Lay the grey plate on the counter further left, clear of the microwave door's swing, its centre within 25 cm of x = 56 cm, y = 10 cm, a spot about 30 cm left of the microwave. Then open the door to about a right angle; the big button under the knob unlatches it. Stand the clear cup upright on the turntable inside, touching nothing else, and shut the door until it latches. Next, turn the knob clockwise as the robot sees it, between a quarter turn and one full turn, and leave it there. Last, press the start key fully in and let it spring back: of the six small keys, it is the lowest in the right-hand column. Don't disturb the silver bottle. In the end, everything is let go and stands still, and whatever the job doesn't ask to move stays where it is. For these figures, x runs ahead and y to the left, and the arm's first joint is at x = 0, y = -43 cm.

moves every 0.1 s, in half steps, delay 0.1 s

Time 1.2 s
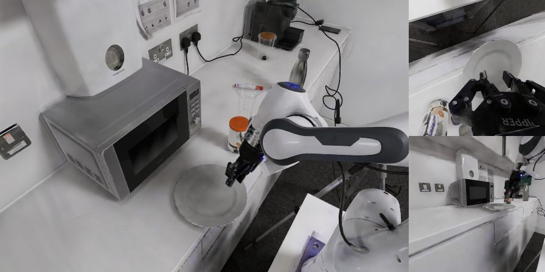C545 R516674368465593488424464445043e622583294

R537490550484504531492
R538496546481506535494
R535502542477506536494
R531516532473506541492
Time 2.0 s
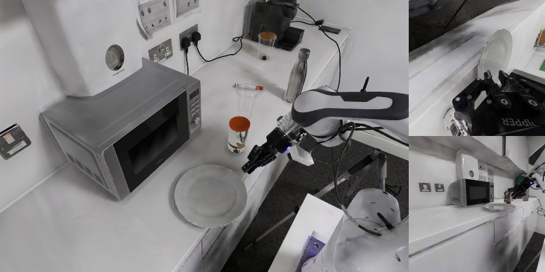C545 R527677380431567474442427464026e628584303

R511546507472504538500
R508536510481502528500
R507528512484502525500
R507520514487502521500
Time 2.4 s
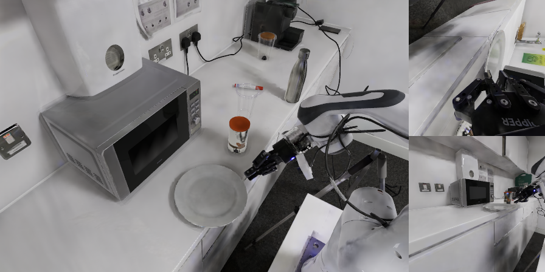C545 R529683379419550469455414476026e627583312

R506516516487500519500
R509516515487500518500
R507512514493500513500
R507512514493500513500
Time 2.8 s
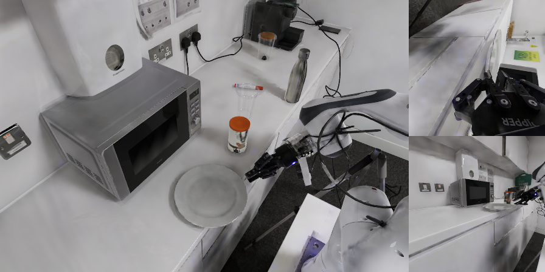C545 R530687380413538468465407484026e625582320

R505512512493500513500e450484552
R507514512490500514500e449486557
R505512512493500511500
R505508512
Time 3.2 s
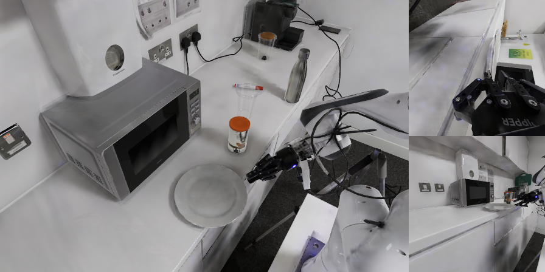C545 R530689380410530467472405489026e623581326

R503500511
R502496509
R502494509
R502496507
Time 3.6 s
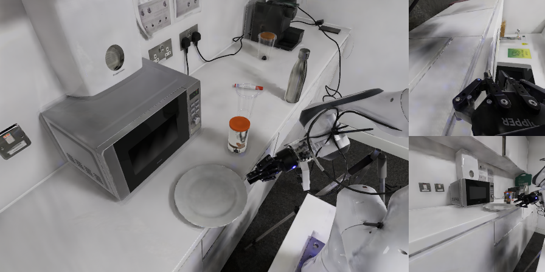C545 R530689381410529467473404490026e621581329

R503498505
hold
hold
hold
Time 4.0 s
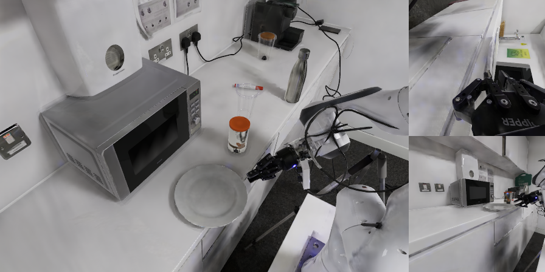C545 R531689382410528466474404490026e619580330

hold
hold
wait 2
R487502495
R474506489
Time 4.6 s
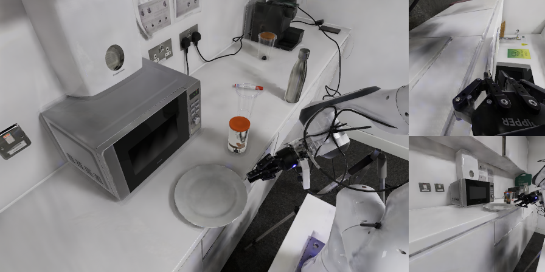C545 R531689382410529466473404490026e618580330

R459508484
R451512480
R450514477
R450514477
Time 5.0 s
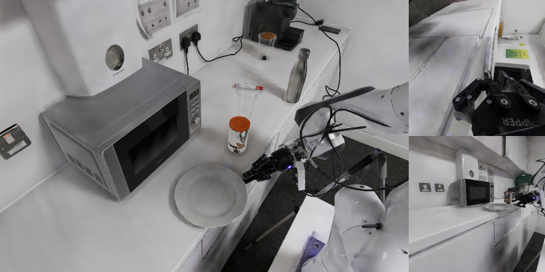C545 R525689380410526465475404490026e617580331

R459512482
R470512487
R482508491
R489506493
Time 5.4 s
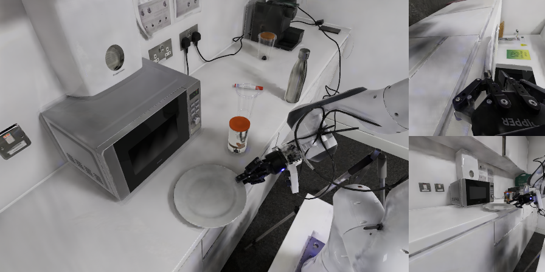C545 R520689378410527465475404490026e615580333

R491506496
R493506496
R493506496503502497475
R493506494503502497475
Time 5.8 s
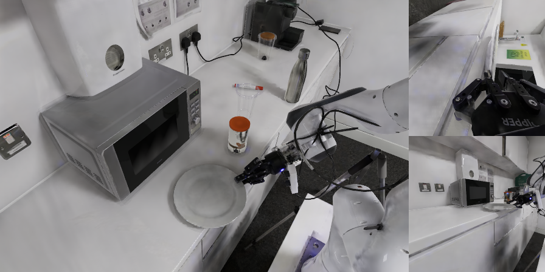C545 R520690378410527465475404490026e615580333

R493504494502502499478
R497496497500502502487
R500492500500502502495
R501492502500502502495
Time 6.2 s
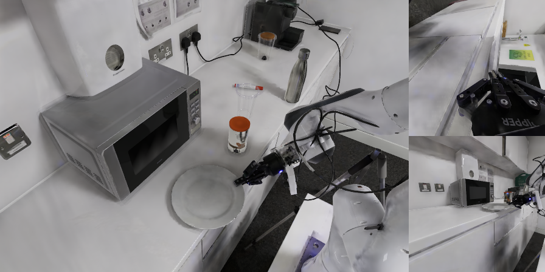C545 R519691377411530466472405489005e616580333

R501492502500502502495
R501494502
R501494502
R501496502
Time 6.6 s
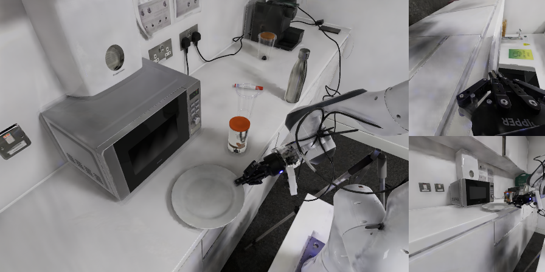C545 R519691377410529467473404489005e617580332

hold
R500486500498498501495
R500472500
R500452500497498505495
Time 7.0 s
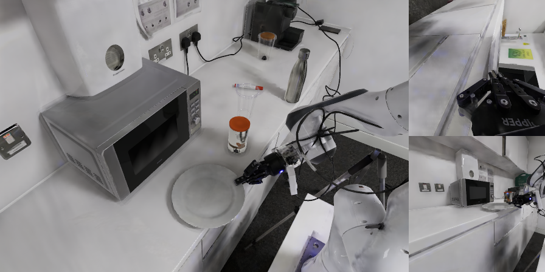C545 R519690378410529467473404489005e618580331

R499434498496498507495
R499430496495498511495
R499430494495498511495
R500446490493498511495
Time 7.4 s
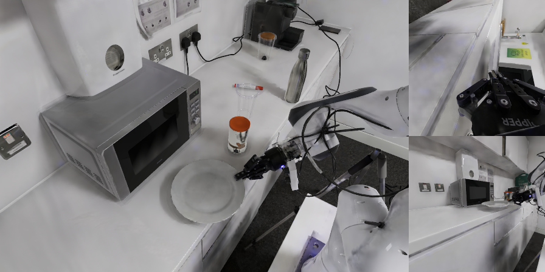C545 R519684379410529468473404489005e621580327

R499462485494496509495
R500476484494496507495
R498484483495494505495
R499486485495494505495e494498499
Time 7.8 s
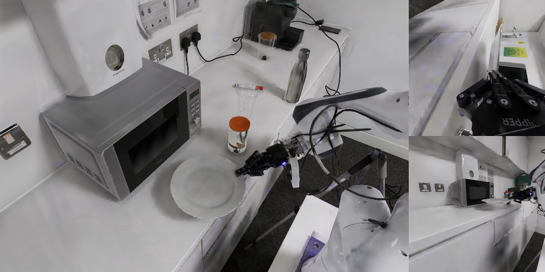C545 R519680379409526468476404489005e624582324

R499488487495496503495
R500490490495496503495
R501494494
hold
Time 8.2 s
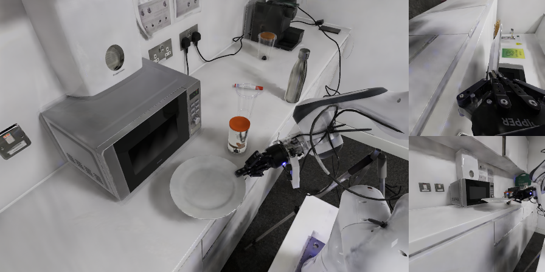C545 R519679378409525467477403490005e624582323

hold
hold
R501502504
R501502504
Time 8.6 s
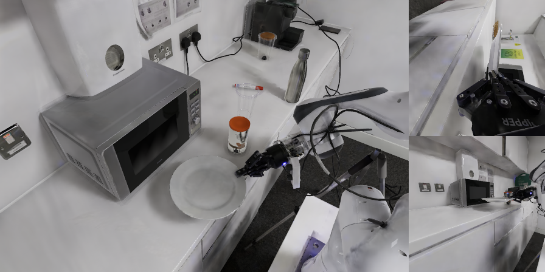C545 R519678377409524466478403491005e624582323

R481502487
R460502470500496500495
R426502443500492500495
R397504423500492500495
R378510408502490499495
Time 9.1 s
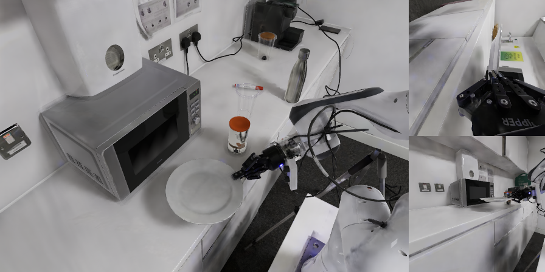C545 R514677372410523462478403492005e623581324

R372512401504490499495
R373514399504490499495
R376514402504490499495e429484544
R377518404507492498495e408478537
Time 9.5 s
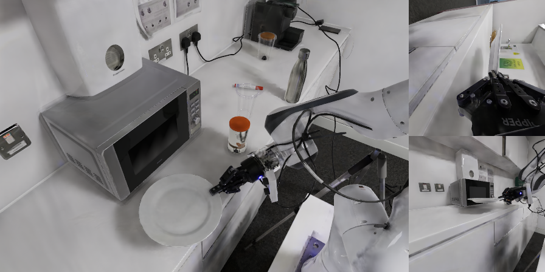C545 R495677357413522456480402492005e617580330

R379522406507492496495
R378526410509490496495
R375526412510490494495
R373528413512490495495
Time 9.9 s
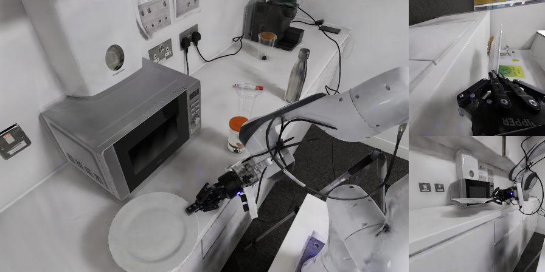C545 R480676343415520451482402492005e607577334

R371526413511488497495
R371526413509488496495
R371528413509488496495
R380532419511490497495
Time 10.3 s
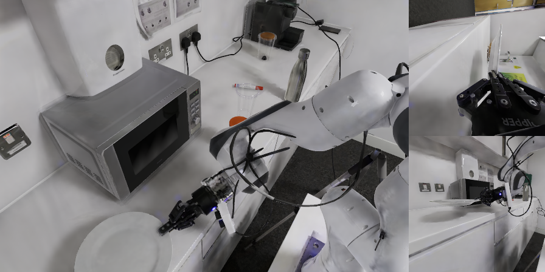C545 R460676327419521445482402490005e586575330

R387534425510492494495
R407540442513496491495
R424544459514500487495
R448548479517502482495
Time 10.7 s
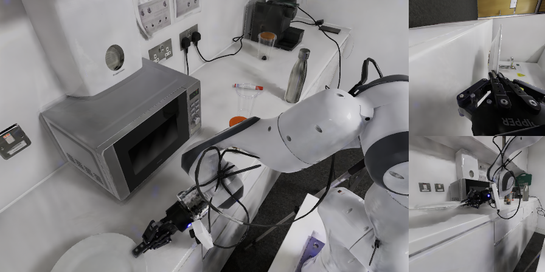C545 R445679314423524441481403486005e569575321

R465550493520506476495
R478550505521508474514
R488546507523506473500
R496542509523504475512
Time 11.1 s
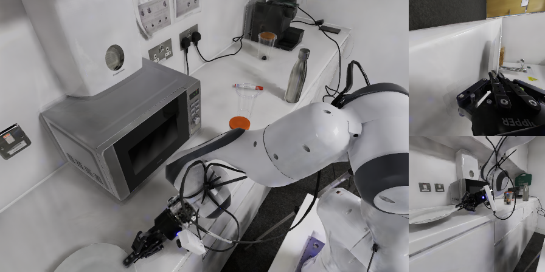C545 R440684311425533442473406480006e563577316

R501548511523504475500
R507544512520504478505
R511542513519504482506
R525534523516504485500
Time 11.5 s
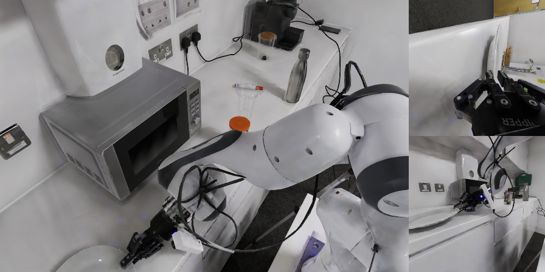C545 R439687311428542444466409475022e563577315

R535528533515504487500
R556510547513504489500
R574492559511504490500
R587466573504510491500
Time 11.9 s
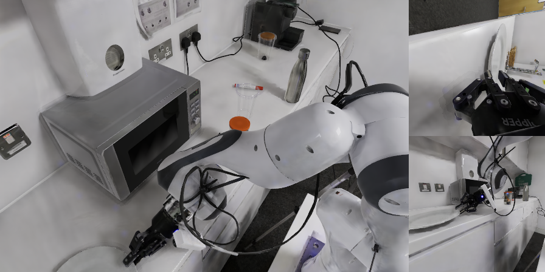C545 R441688313430546445463411472024e563577316

R593446581498514491500
R593436589489522487500e654490577
R590434594482528481500e655498565
R585440599479534478493
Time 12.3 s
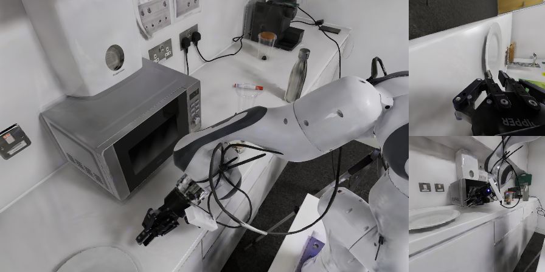C545 R450679326430547447457412479024e579574326

R577444599477538476493
R571450598476540473492
R569452597474540471500
R564454598474540471495
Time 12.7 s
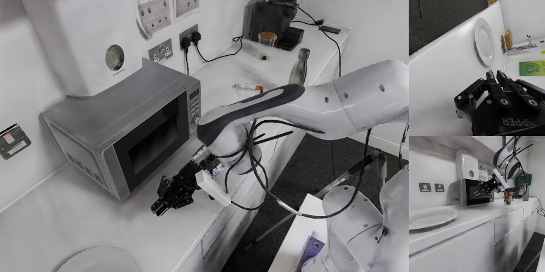C545 R459667342426547451446416501015e597575331

R562454600474540473500
R560454599474540473495
R559454597472540472500
R554450598471538474495
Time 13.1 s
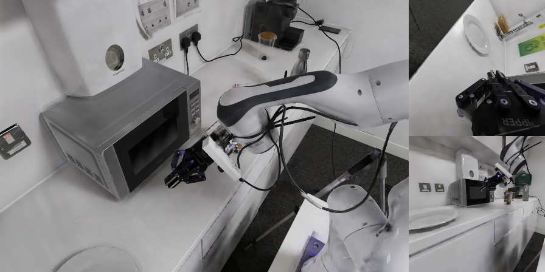C545 R467659356424549457439424522010e608577330

R550448599471538474500
R545448602471538474495
R543450603472538472500
R539464602470538472500
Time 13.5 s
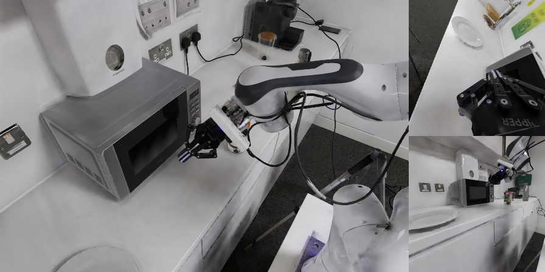C545 R476648372422551463437439549004e615578325

R535476601470538472500
R528506597470538470500
R521530598470538470500
R515554598470538470498
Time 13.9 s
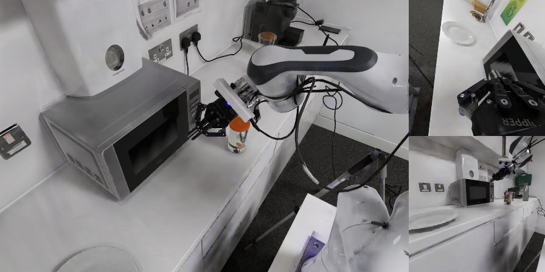C545 R483641385422554468442457569002e614577322

R513568600471538468498
R513572600471538468498
R511570599470538470498
R510568601470538470498
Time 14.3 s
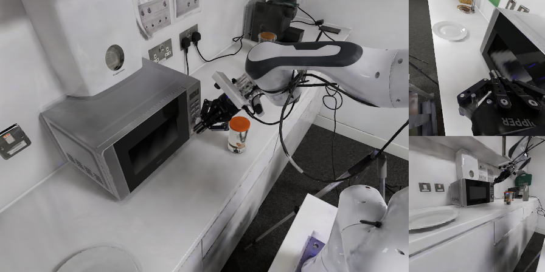C545 R487647397424558472452477585002e606575323

R510566601470538472498
R510566603470540472498
R510566603470540472498
R510566603470540472498
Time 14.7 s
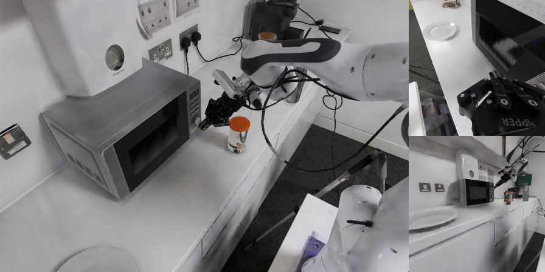C545 R491655409427564475467499594002e596574327

R507566605470538472498
R509566605470538472498
R509568607470538472498
R507572607474536473498
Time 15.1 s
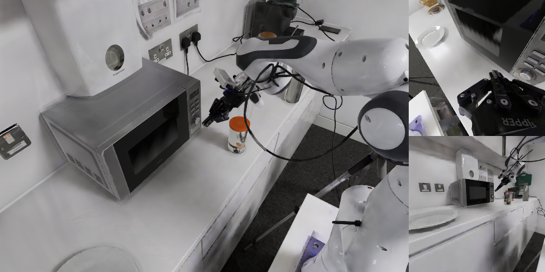C545 R494661420430568476486519597002e582575332

R507576605478534474498
R503584597483526477498
R498590590488520483498
R495586577495512488498e417550560
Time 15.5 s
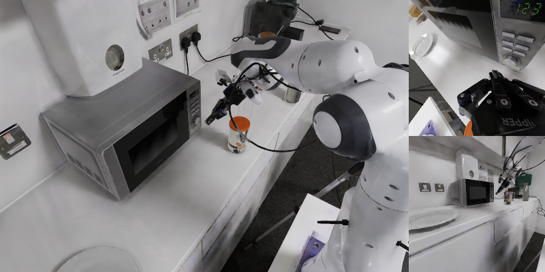C545 R497668430433571477501533595002e569578337

R493582568500508492498e433546554
R490558549503504495498
R491536537505502497498
R489518526506500499498
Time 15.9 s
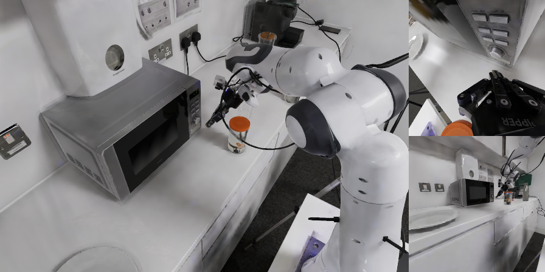C545 R497680438436573476508537592002e560584345

R490510522508500500498
R493508521508502500498
R493510519508502500498
R496512517506502499498
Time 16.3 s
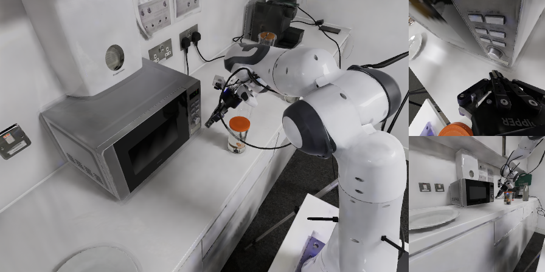C545 R497680439436573476508537593002e558585346

R496512516506502499498
R497510512
R498506508
hold
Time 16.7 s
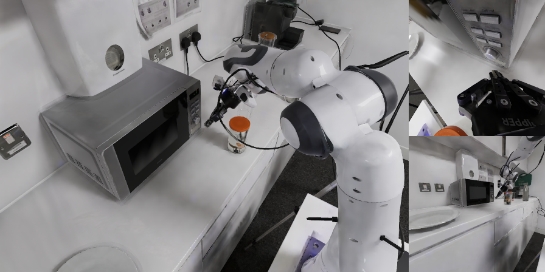C545 R496681441436574478508535593002e558586346

hold
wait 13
R492510498
R483524496
R471532499
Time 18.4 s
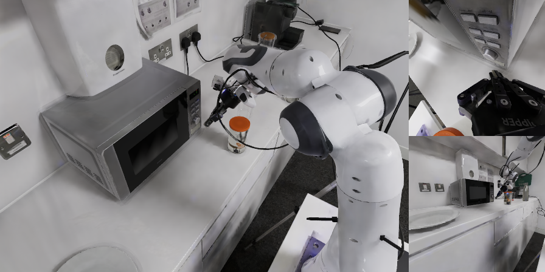C545 R495681441436574479509534594002e557586346

R466540504
R466538514
R468530523
R468522529
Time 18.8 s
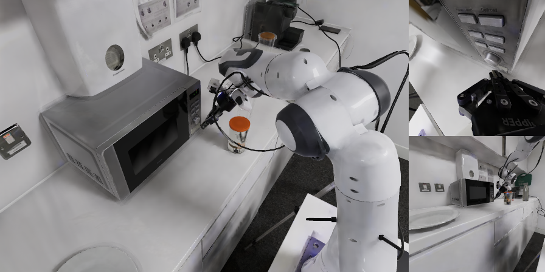C545 R491684441435573479509535593002e555587347

R469516534
R472514532
R471512534
R470510532
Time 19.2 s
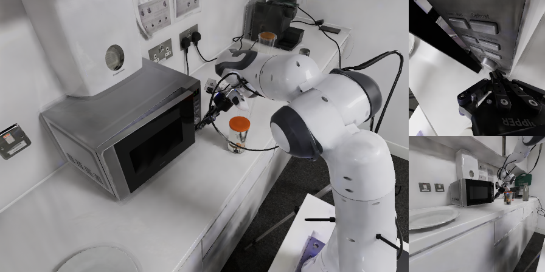C545 R489685442435573479508535593002e553589348

R472510530
R487508518
R505506505
R526490494
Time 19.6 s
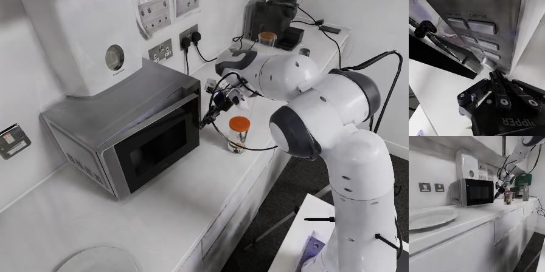C545 R489685442435573478507535593002e553589349

R549472485
R558430481505498497498
R557392479505496495498
R546362472507492496498
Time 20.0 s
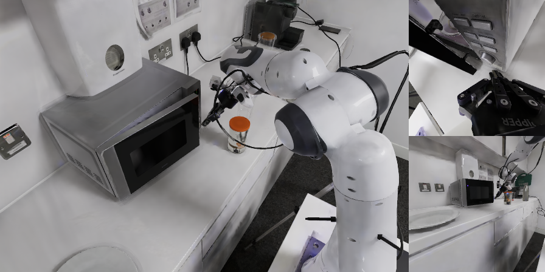C545 R493683443435573479509534594002e555587348

R537348466507490496498
R532346461508488494498
R532348463506488493498
R531352464506488491498
